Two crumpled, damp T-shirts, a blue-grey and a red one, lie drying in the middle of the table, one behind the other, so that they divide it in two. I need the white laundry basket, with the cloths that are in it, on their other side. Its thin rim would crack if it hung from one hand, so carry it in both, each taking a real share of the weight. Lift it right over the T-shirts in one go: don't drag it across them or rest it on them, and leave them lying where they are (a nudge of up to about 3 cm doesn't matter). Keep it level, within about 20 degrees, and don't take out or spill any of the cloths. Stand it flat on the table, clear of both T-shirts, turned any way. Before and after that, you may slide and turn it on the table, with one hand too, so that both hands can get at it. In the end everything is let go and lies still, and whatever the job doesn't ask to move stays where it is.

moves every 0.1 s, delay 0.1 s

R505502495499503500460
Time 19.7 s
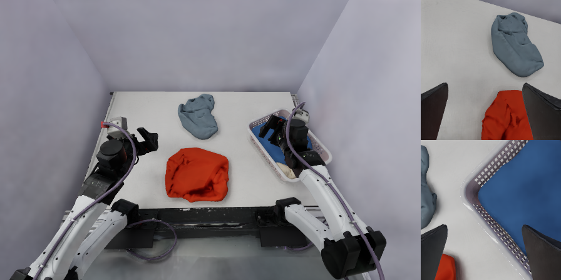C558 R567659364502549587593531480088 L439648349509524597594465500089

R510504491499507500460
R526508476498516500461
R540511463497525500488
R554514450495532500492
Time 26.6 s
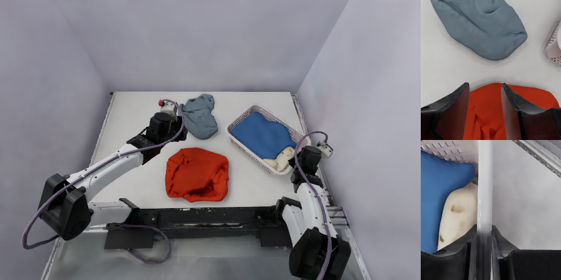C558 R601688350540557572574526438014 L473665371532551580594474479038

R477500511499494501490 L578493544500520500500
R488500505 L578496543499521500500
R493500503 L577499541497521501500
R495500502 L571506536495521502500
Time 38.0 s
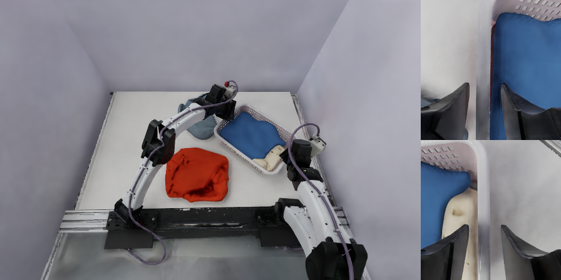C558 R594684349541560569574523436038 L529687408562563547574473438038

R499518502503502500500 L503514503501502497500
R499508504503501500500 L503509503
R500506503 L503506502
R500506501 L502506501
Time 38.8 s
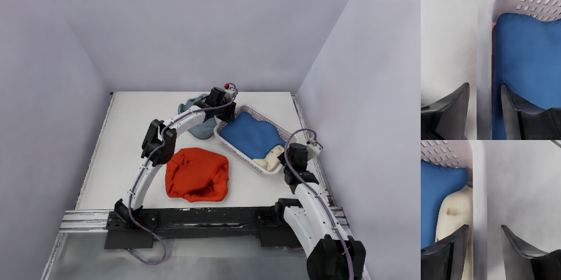C558 R593688350541558570573525437038 L530689409564560548572473437038

R500505499 L500509499
L499509500
L498509500
L498509500
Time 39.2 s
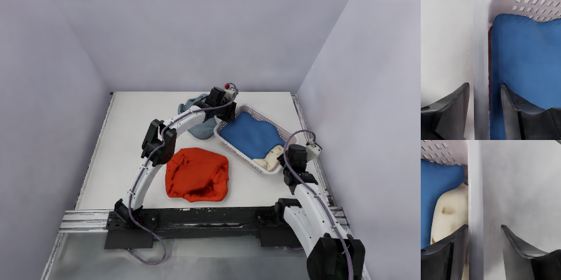C558 R593689349541558570573525436038 L530689408566559547571472436038

L498509501
L498509501
L498509501
L498508500
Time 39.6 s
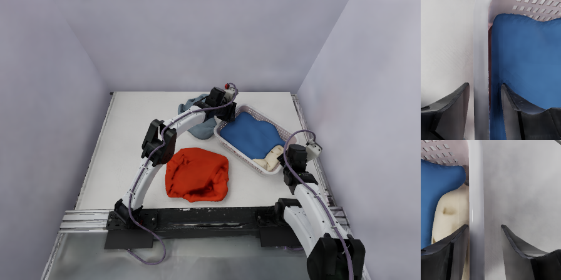C558 R593689350541558570573525436038 L530690409565559547571472436038

L499506499
L500503499
hold
L500498499
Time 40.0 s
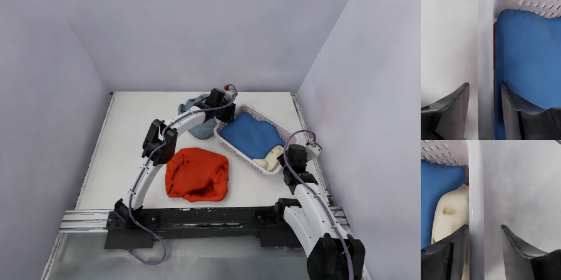C558 R593689349541558570573525436038 L530692409565560546572472436038

L500498499
hold
L500498499
R500500500500500500462 L500498499500499500462
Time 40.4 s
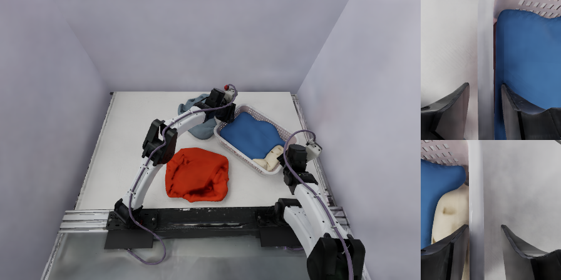C558 R593689349541558570573525436038 L530692409565560546572472436038

R500500500500500500462 L500498499500499500462
R500500499500500500476 L500498500500499500475
R503502496498501499488 L496499503501498501489
R504502496498502499488 L497499502501498501488
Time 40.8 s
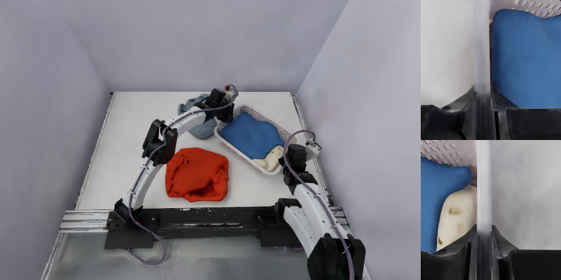C558 R592689350540557572573527438014 L531692408566560545570470435013

R503503496498501499488 L497499502501498501488
R503502497 L497499502
R503502497 L497499502
R502503497 L497499502
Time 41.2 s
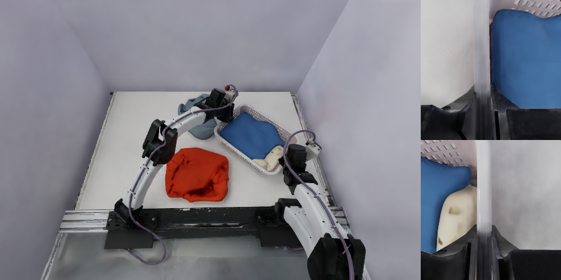C558 R592689350540557572573527438014 L531692408566560545570470435013

R502502497 L497499502
R502502497 L497499502
R502502497 L497499502
R502502497 L497499502
R502502497 L497499502
R502502497 L497499502
R502502497 L497499502
R502502497 L497499501
R502503497 L497499502
R502502497 L497499502
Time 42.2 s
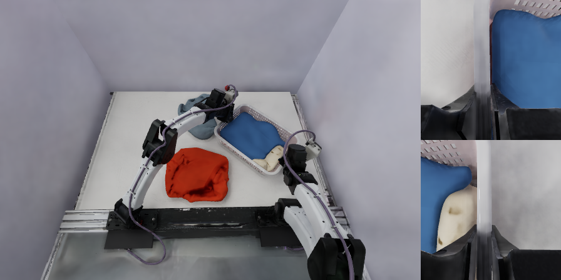C558 R592689350540557572573527438014 L531692408566560545571471436013

R502502497 L498499502
R502502497 L498499502
R500499500 L500497500
R498497502 L502495498
R498489502 L502487498
R498480503 L502480498
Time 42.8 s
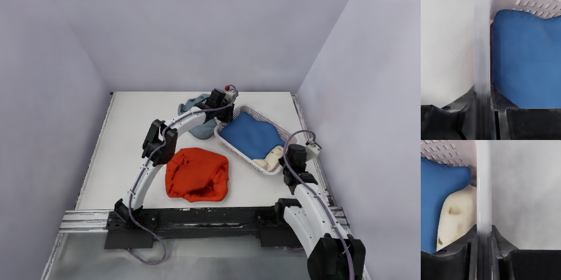C558 R592689350540558571573527437014 L531692407565560546571471436013

R498470503 L502469499
R498460505 L502458502
R499458508504500499490 L503455504503501498490
R501460511506500498490 L505453508505502496490
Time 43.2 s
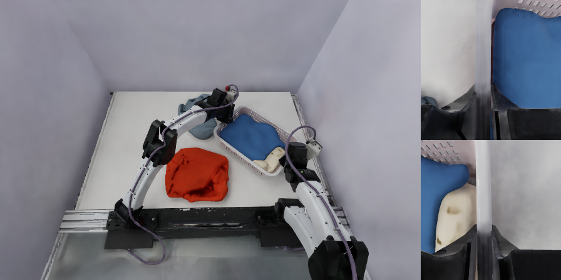C558 R592687348539564566573523435014 L530691405562566543574471439013

R502467512507501497490 L508458510507502495490
R502474512508501497490 L508465510508503494490
R503477511508501497490 L510469510508503494490
R504478512508501497490 L511470511508503493490
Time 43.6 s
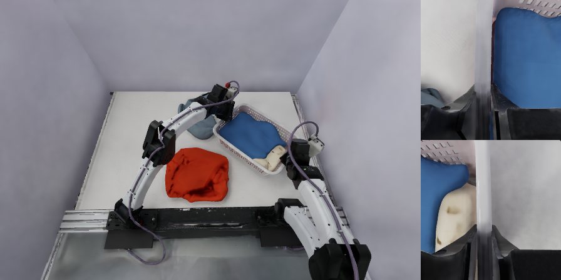C558 R591683348538565566573523435014 L528687404560568543575471440013

R504477512508501496490 L511469512509503493490
R504477513508501496490 L512469512509503492490
R504477512508501496490 L512470512509503492490
R504480511507501496490 L511474511508503493490
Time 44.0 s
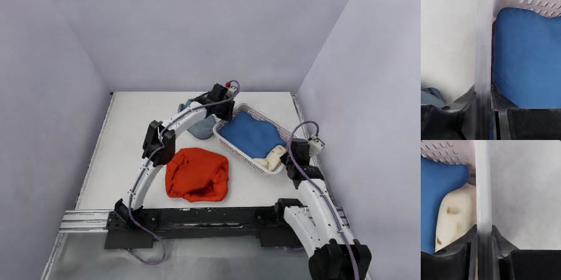C558 R591682348539564566573523435014 L529685405560567543575472440013

R503485509506500497490 L509479509507503494490
R502491507505500498490 L508485506505503495490
R501496504 L506492503503503496490
R499499502 L504496500501503498490
